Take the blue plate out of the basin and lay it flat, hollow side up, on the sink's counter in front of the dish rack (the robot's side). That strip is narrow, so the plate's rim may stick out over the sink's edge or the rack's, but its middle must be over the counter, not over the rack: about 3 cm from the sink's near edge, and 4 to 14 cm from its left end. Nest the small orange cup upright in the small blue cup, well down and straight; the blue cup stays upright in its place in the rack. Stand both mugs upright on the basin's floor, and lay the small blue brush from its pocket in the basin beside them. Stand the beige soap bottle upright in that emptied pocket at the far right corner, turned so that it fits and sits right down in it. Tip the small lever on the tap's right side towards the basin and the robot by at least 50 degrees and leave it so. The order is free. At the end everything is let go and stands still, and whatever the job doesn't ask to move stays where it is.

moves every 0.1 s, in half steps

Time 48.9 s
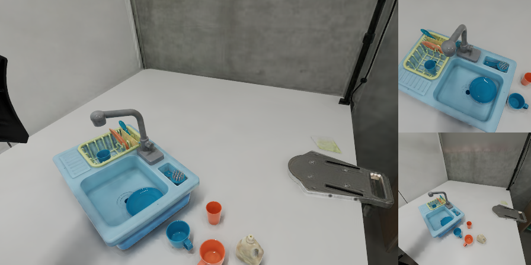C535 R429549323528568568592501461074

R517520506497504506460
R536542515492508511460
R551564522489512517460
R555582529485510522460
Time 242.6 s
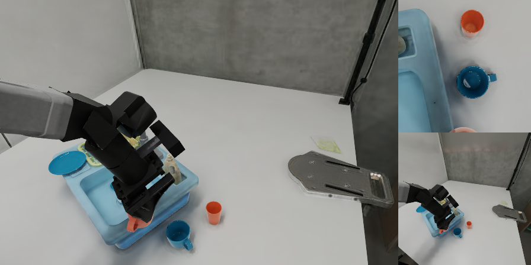C535 R466607331533593517553496416052

R443452570522460486500
R449452569522462486500
R446458571521462488500
R443464570521460488500
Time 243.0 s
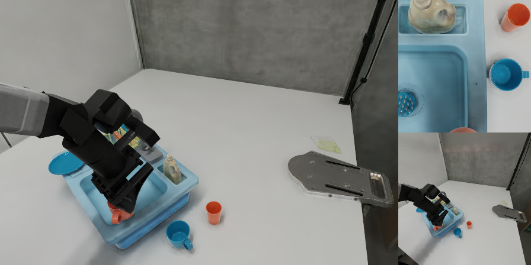C535 R455608337529593524568497427052

R451464564522464490500
R462486560520472491500
R477506558522478490500
R493522554521486488500
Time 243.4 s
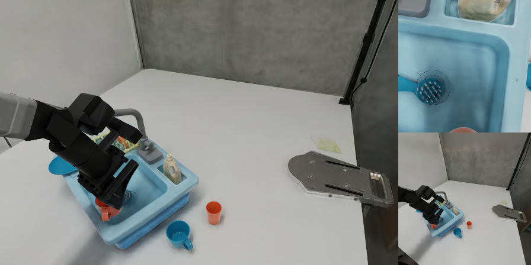C535 R447611341526592530578499437052

R503536546517492490500
R509534541516494491500
R509536536512496493500
R506530531512496493500
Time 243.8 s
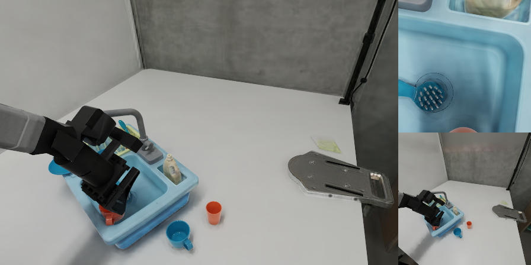C535 R447618342526591532578499438052

R507522533512496493500
R505512529512496493500
R505510529512496493500
R504508528510496494500
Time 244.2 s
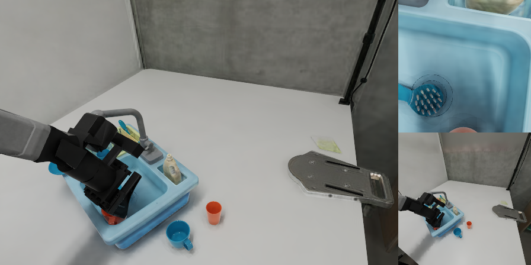C535 R447622343527591533578499438052

R504512528510496494500
R502514524509496495500
R502510524509496495500
R502508524509496495500
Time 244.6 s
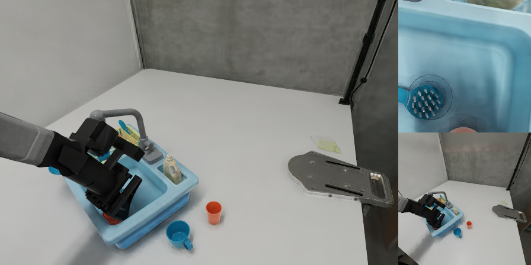C535 R447624343527590533578499438052

R502508524509496495500
R500504525509496495500
R502502524509496495500
R502498524509496495500
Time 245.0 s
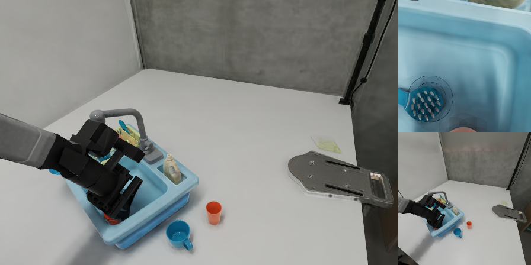C535 R447625343527590534579499438052

R501498522509498495500
R501498522507498496500
R500498521507498496500
R501498518507498496500
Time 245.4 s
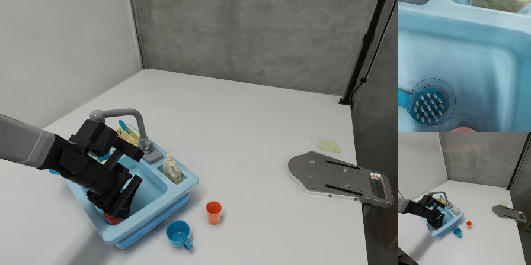C535 R447625345528589535579500439052

R502498512
R504498507
R504498503
hold
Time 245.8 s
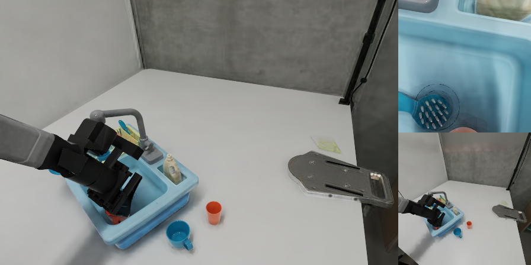C535 R447625346528588538579500439052

hold
hold
R501500497498500501514
R501500497498500501514
R501500497498500501511
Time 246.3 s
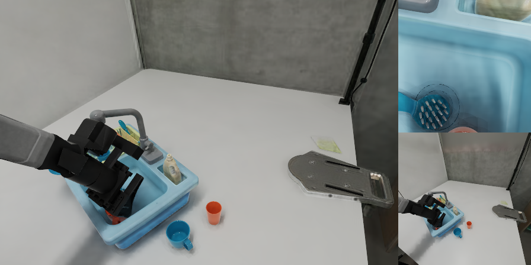C535 R447625346528588538579500439065

hold
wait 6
R500486500
R501474502
R502460503
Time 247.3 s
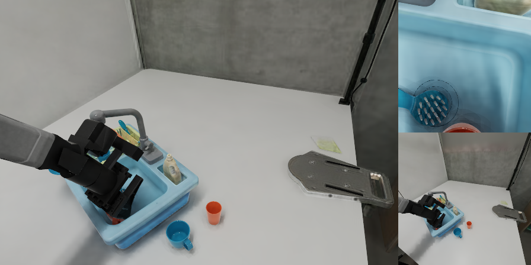C535 R446625345527589535579500439065

R506446510
R508420510
R509398509507500496500
R519378501511494496508
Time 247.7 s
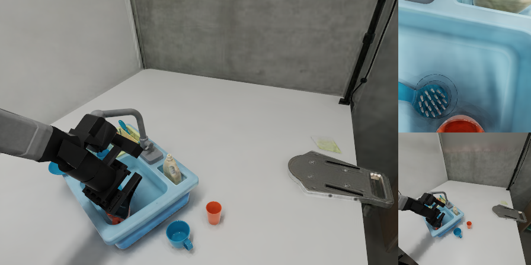C535 R446621344526591532580499440065

R530366500518488495509
R551384490524476494508
R568408478526466493500
R573434466526456493500
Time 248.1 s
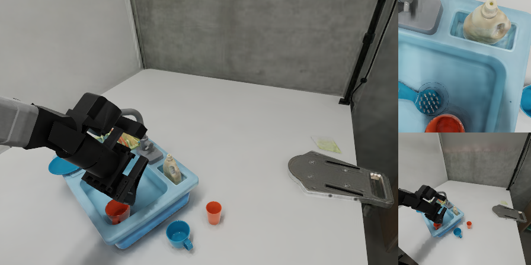C535 R454608341523588542585502448071

R568452462525450491500
R565462469528444489500
R564462478534442488500
R566466484538440486500
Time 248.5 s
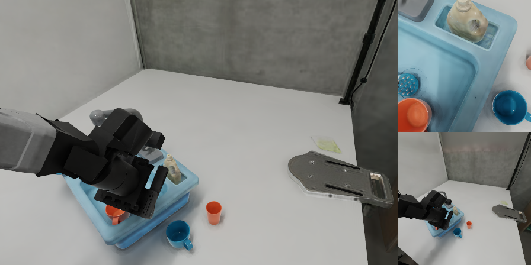C535 R465608332512585552594507467071

R569474485539440483500
R567494485537440484500
R565514485535442485500
R546516497525454488500
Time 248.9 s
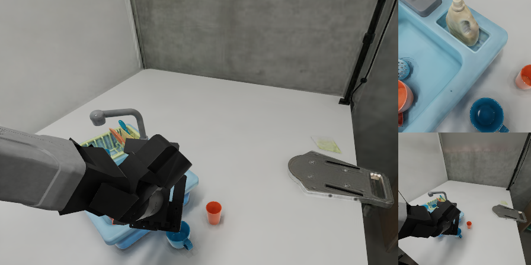C535 R475610326500576565599508491071

R546518497525456488500
R549512498524456486500
R542506502524464489500
R530520497517472493500
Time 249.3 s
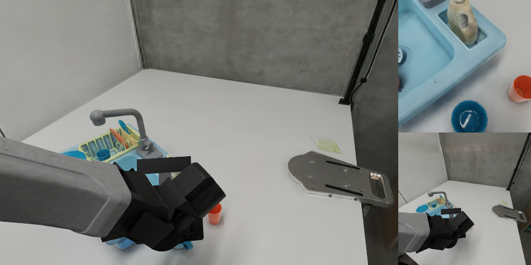C535 R483615325491570571599503510071

R516526500513476495500
R509524509511480496500
R506520515510486497500
R506514515508492498500
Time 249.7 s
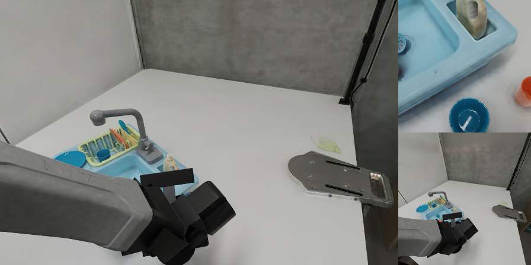C535 R483621325484567572598503519071

R509508516505496497500
R511506517504496495500
R512504518506498494500
R512504518506498494500
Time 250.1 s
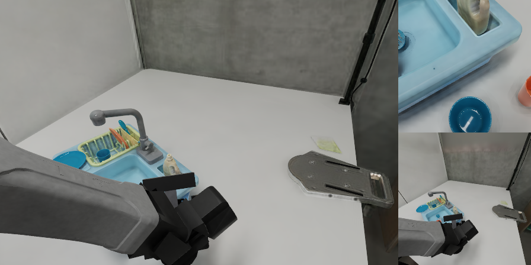C535 R483624325483567572598504520071

R513506520506498494500
R514504522508498493500
R517498523507498492500
R517490523509498491500
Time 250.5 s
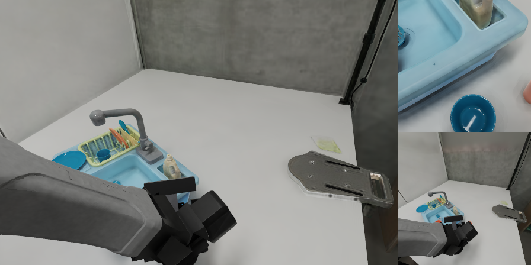C535 R482626325482567572598506520071

R519486522509498491500
R519486522509498491500
R519486522509498491500
R518488520509498491500
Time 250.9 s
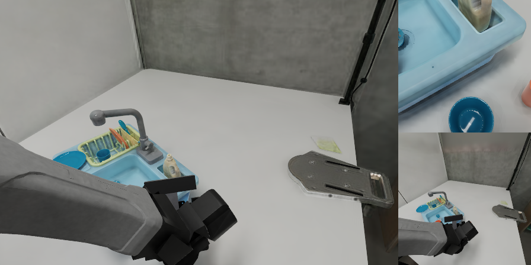C535 R483626326482567572598504520071

R516490516507500492500
R510494510503500494500
R506496506
hold
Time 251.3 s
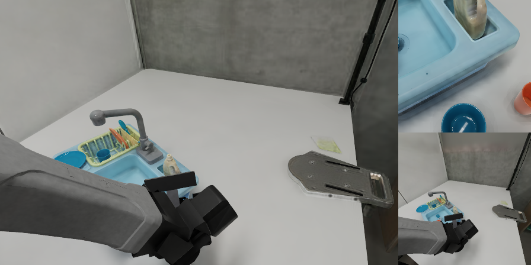C535 R484625328484565574598500521071

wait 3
R500508504
R500518512
R498526517
R496536521
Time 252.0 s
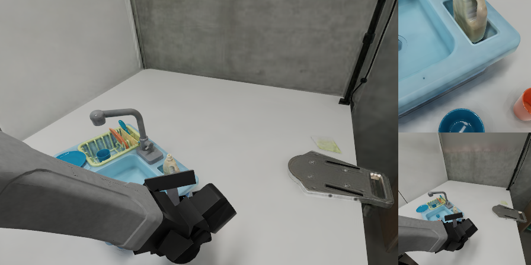C535 R484626331484565574598499522071

R495536519
R498532517
R503522510
R505518509
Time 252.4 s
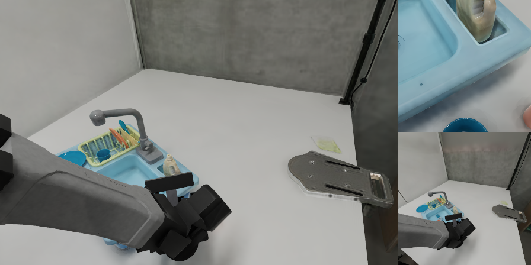C535 R483631334482565574597500523071

R506518506
R504518507
R501522506
R501522506
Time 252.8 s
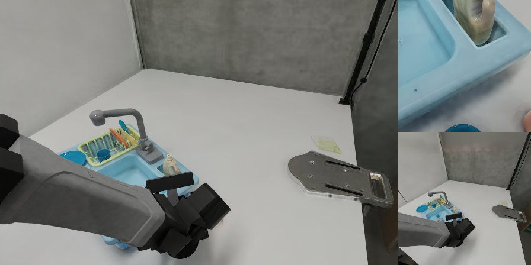C535 R483632336483564575597500523071

R501518502
R503516498496504500500
R503516498496504500500
R504516495496504500500
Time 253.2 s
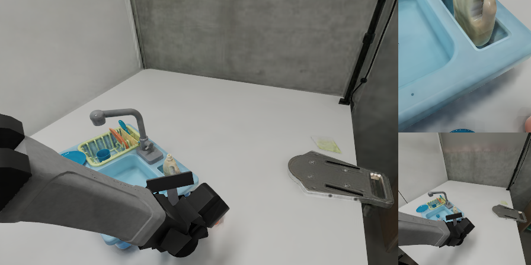C535 R483633337483564575597500523071

R502514495496504500500
R501512493496504500500
R501510493496504500500
R501512493494504501500
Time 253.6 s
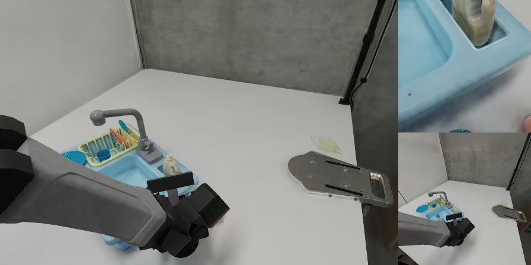C535 R483633337483564575597499523071

R500512491494504501500
R500512491494504501500
R498510492496504500500
R497508495
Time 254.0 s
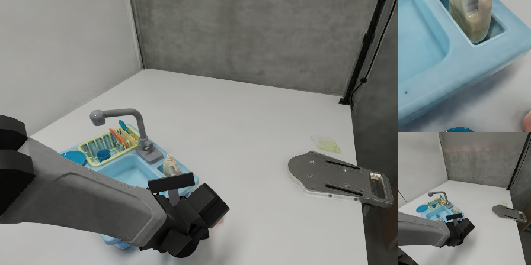C535 R484634337484565575598499521071

R495506496
R493506495
R493506495
R493506495
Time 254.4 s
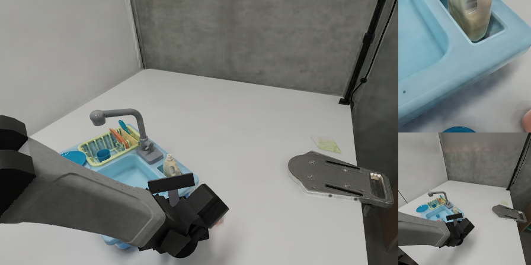C535 R484634336485565574598499521071

R495502496
R497500499
hold
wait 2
R500498500501500502495
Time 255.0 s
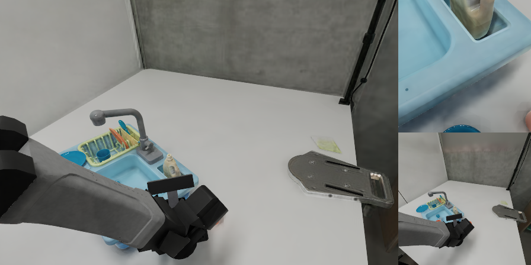C535 R483635336485565574598500521071

R500498500501500502495
R500498500501500502495
R500498500500500500490
R500498500500500500495
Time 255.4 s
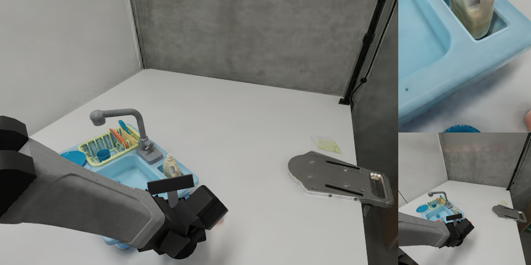C535 R483635336485565574598500521058

R500498500500500500490
R500500500500500500490
R500498500500500500495
R500498500500500500490
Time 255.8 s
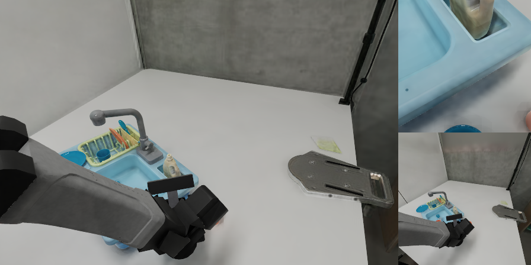C535 R483635336484565574598500521053

R500500500500500500490
R500500500500500500495
R500500500500500500490
R500500500500500500495
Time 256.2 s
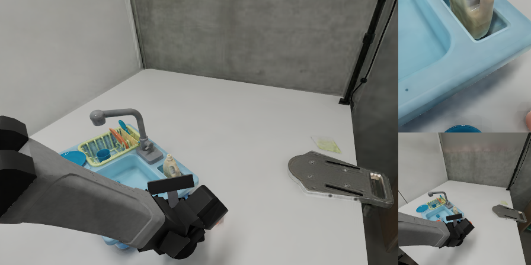C535 R483635336484565574598500521052

R500500500500498500495
R500500500500500500495
R500500500500500500505
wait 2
R500486500
R500472500
R500442500
R500412500
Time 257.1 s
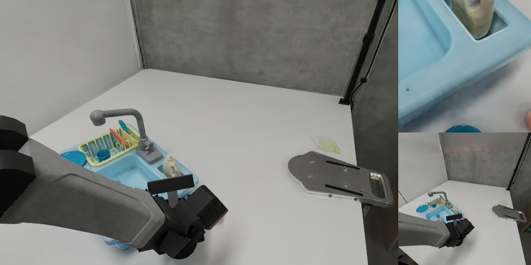C535 R482634336484566574598501521052

R500382500
R506358503
R509350504504500495500
R507352505
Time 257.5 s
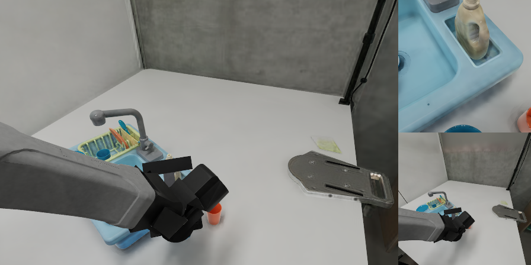C535 R482620336484566573598502521052

R501356511503508496500
R493354516502516499500
R482348526502530499500
R474344535502540499500
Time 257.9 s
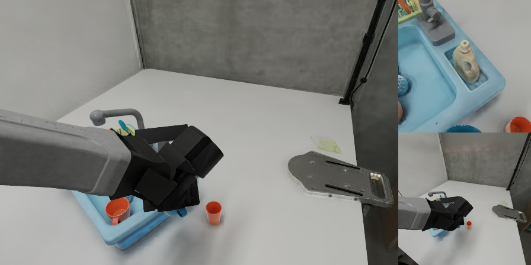C535 R481602338489565575599501513052

R467370539500550500500
R469398540502556499500
R477448540502562499500
R483482539502566499500
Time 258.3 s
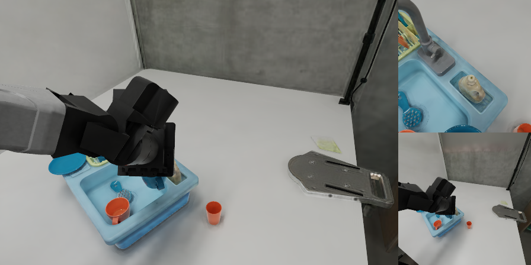C535 R473592345504567574600503492052

R490500540503568498500
R494498542508568493500
R498490549510568490500
R500488550512568489500
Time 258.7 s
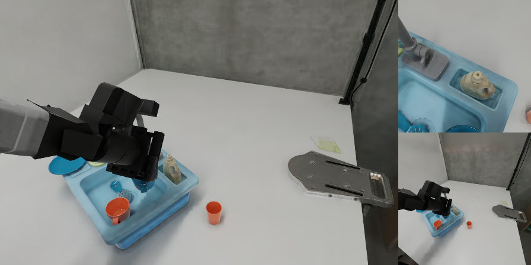C535 R466598351523571567594503465052

R500490553514570488500
R497504548511570491500
R495528540509568495500
R492548532505564497500
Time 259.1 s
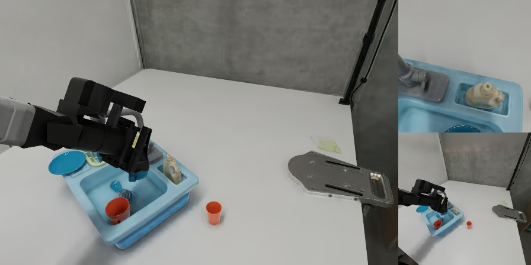C535 R460601359542568559581500441052

R504562523505550497500
R514560522509538495500
R524526523512524493500
R526522522514518492500
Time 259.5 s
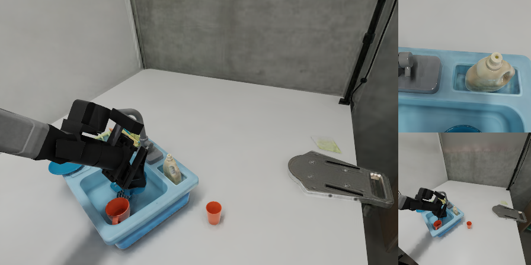C535 R458613360550571550572499430052

R522520522514512492500
R519518522512508493500
R514528513509506495500
R512526509507504496500
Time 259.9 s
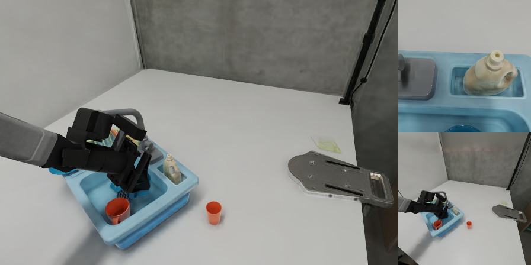C535 R460618362553568551570500428052

R512524509507504496500
R510518506505504497500
R506518503503504498500
R506516503
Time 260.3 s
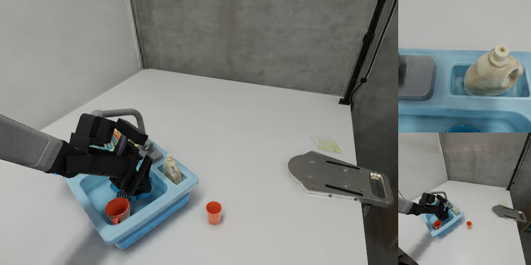C535 R460621362553568552570500428052

R506518503
R507520501
R507518501
R507516501503504496500
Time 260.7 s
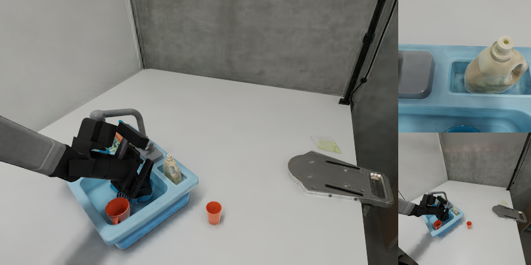C535 R460623362553568551570500428052

R507510501503504496500
R507508501
R506504499
R506504499
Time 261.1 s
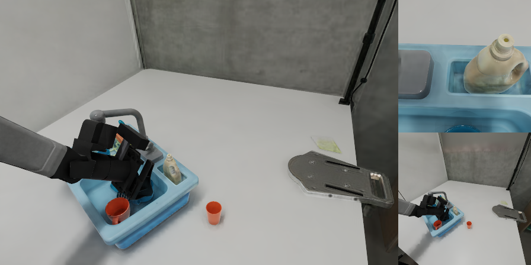C535 R460624363553567551569500428052

R506504499
R506504499
R505504497
R503504498
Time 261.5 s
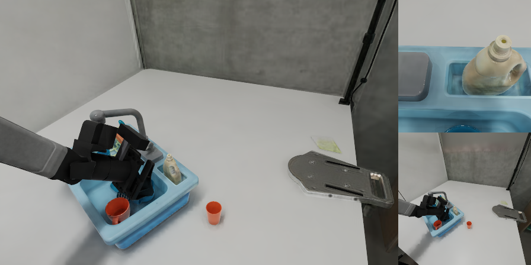C535 R461624363555566551568500427052

hold
hold
hold
hold
R500498500501500502514
